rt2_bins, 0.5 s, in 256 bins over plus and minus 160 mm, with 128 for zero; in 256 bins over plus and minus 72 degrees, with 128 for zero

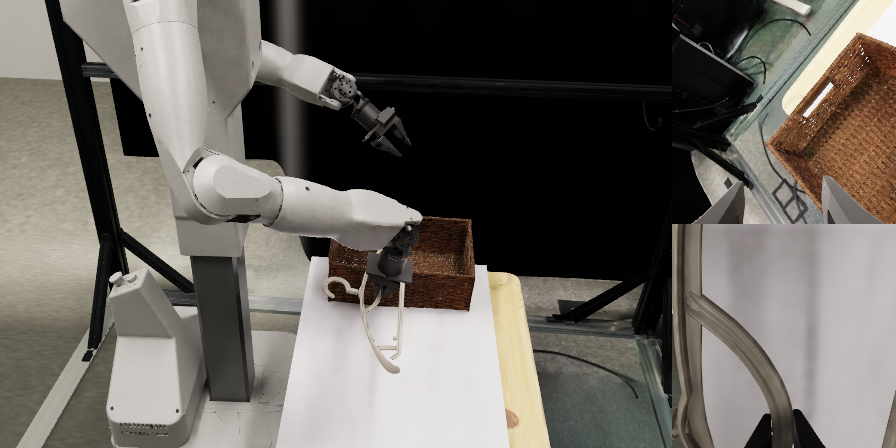R 428 -259 208, -22 15 -96, 97 -3 -22, 10. L 481 122 376, 75 -28 -60, -63 -60 -50, 38. Base. Camera 393 -1547 1277, -4 82 -56, 100 5 0

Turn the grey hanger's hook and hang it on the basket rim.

0 138 172 149 136 146 106 255 101 93 125 141 127 106 148 128 128 128
